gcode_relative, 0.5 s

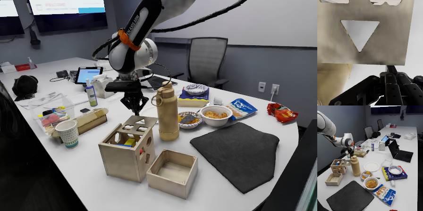R 679 158 126, -3 -1 -100, 89 46 -3, 0. Camera 68 550 495, 69 -59 -42, -68 -73 -9

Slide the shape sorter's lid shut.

G91 G1 X-27.8 Y47.6 Z0.5 A0.2 B0.1 C-0.1 S0.0
